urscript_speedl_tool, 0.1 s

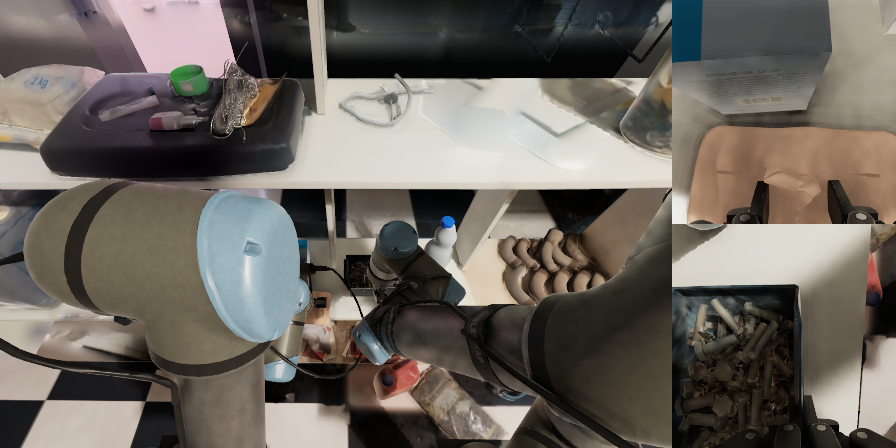R 113 783 363, 0 99 12, 1 11 -99, 4. L -95 840 342, 0 94 34, 100 0 -1, 42. Camera 868, 0 80 60, 100 0 0

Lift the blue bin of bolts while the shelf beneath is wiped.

speedl(in_tool([-0.020, -0.057, 0.008, -0.01, 0.02, -0.07]), a=5) # right
rq_move(255) # right
speedl(in_tool([0.000, 0.000, 0.000, 0.00, 0.00, 0.00]), a=5) # left
rq_move(252) # left
